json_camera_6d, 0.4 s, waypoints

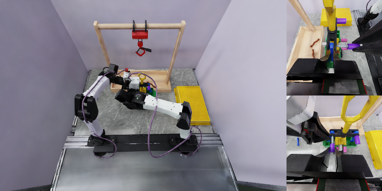R -58 -28 827, 4 -58 81, 100 5 -2, 16. L -71 -64 900, 94 21 27, -4 85 -52, 9. Camera 968, 0 -53 -85
{"right": {"position": [-0.058, -0.028, 0.827], "rotation": [0.027, -0.812, -0.583, 0.999, 0.048, -0.021], "gripper": 0.016}, "left": {"position": [-0.071, -0.064, 0.900], "rotation": [0.341, -0.474, -0.812, -0.044, 0.855, -0.517], "gripper": 0.009}}

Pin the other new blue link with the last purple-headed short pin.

{"right": {"position": [-0.060, -0.032, 0.827], "rotation": [0.021, -0.812, -0.583, 0.999, 0.036, -0.014], "gripper": 0.000}, "left": {"position": [-0.071, -0.064, 0.900], "rotation": [0.341, -0.473, -0.812, -0.043, 0.855, -0.516], "gripper": 0.000}}
